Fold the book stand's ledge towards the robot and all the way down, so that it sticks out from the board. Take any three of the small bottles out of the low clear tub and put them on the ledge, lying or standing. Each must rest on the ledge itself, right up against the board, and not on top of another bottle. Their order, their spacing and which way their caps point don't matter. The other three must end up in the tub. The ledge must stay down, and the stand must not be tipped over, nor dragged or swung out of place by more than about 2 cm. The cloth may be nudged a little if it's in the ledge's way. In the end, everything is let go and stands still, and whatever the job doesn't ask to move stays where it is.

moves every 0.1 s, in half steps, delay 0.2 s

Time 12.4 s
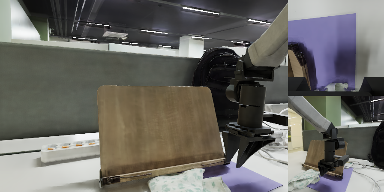C506 R562553369499600501539502408039

R651398669586444453500
R660402690592438445500
R659408721598434440500
R656412742602432435500
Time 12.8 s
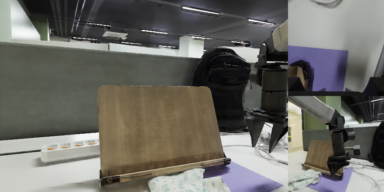C506 R584547374513598515560504420039

R653422760602430432500
R651428767602430429500
R636420755596440440500
R622402741592450448500
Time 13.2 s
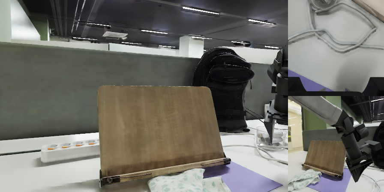C506 R606552391526588540583501444039

R600382723583462463500
R580370703577472474500
R551368667570480482500
R527376635564484487500
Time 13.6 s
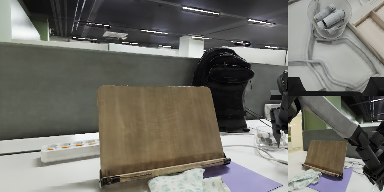C506 R622557409530578555591494459039

R512386609556486490500
R508392605555488491500
R509392603555490491500
R509392603555490494500
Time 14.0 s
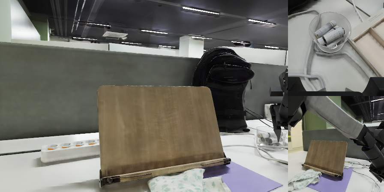C506 R624555413530575559592494461039

R511396599553492493500
R511408586548494492500
R510432566538496492500
R508452548529498494500
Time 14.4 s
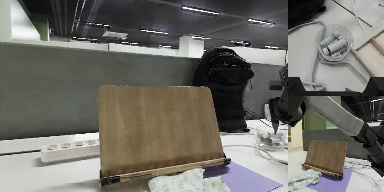C506 R625548420528568568593498464039

R509460536523500494500
R511464530518502493500
R509472521513502494500
R507478515509502495500
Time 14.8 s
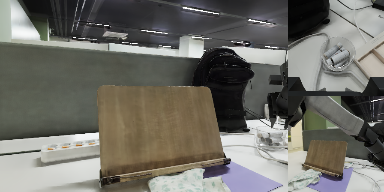C506 R625544424528561574594500465039

R506486508507502496500
R505492503
R504496499
R502500496
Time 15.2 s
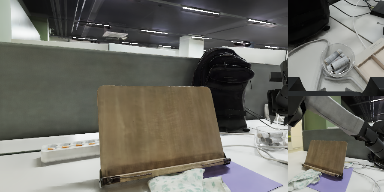C506 R626542426529558577594501465039

R499502496
R498502494
R498502494
R501502494
R501504494
R499504496
R499502496
R499502496
R497508525502506499487
R496514555503514497487
R499514568506516498500
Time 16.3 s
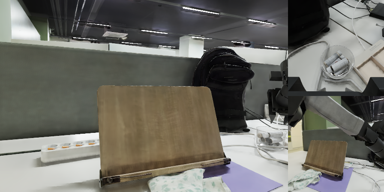C506 R626541426530557577593500464030

R494528585507518496505
R493544580504522499500
R502546566502520499500
R504546559500520500500
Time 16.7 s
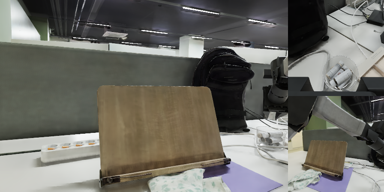C506 R625540439537551578590500457026

R506542552500520500500
R506536542500516500500
R503540536499516498500
R498546530496514501500
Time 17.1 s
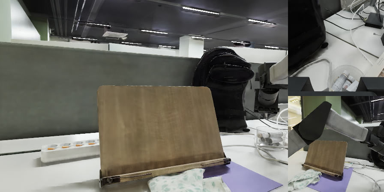C506 R626541449545547576586501449026

R499546527496510501500
R496548521493508501500
R497550515493508501500
R497546513493506501500
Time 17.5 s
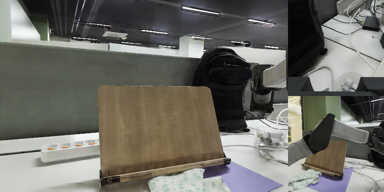C506 R626542454549545575583502444026

R495554507491504502500
R495558504491504502500
R495560504491502502500
R495562507493502501500
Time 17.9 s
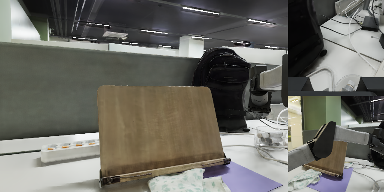C506 R626542456552544574581502442026

R495558507493502501500
R494552505494502502500
R493544504494500502500
R493540501494500502500
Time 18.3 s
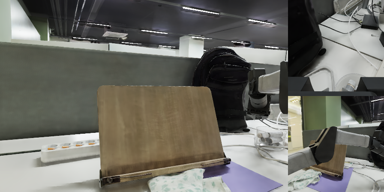C506 R626546457553544573581501441026

R493536501
R493538501
R493540501
R494538502
